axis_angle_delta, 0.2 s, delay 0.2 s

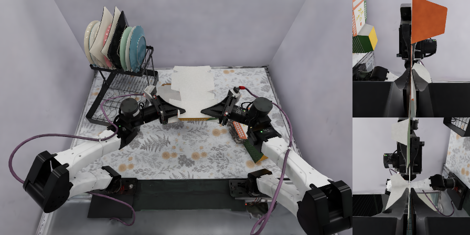R 224 -79 294, 40 91 -2, -1 -2 -100, 2. L 227 6 293, 42 -91 0, 1 1 100, 2. Camera -140 6 849, 52 3 -86, 2 -100 -2

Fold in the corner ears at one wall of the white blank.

right position: -0.1 0.0 0.0; rotation: 0.12 -0.36 0.93 0.2; gripper: 4.4
left position: 0.0 0.0 -0.1; gripper: 0.0
